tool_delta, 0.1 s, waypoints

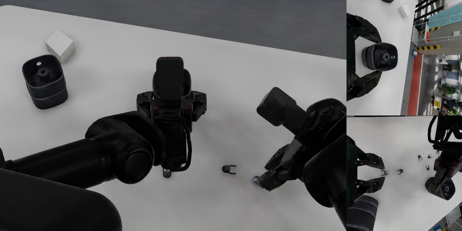R 183 908 482, -35 91 22, 54 0 84, 26. L -2 901 675, 1 57 82, 100 -2 0, 80. Camera 951, 0 83 56, 100 0 0

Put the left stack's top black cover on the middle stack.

R502500505500500500501 L498500500500500500514
